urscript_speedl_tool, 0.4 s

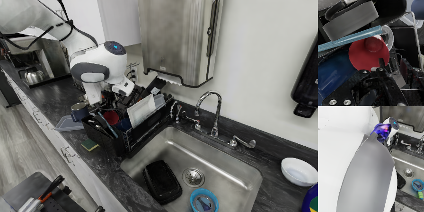R -259 386 653, -34 86 37, -43 -50 75, 30. Camera 605, -2 51 86, 100 4 0

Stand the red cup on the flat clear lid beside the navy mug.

speedl(in_tool([0.000, -0.002, 0.000, 0.00, 0.00, 0.00]), a=5)
rq_move(169)
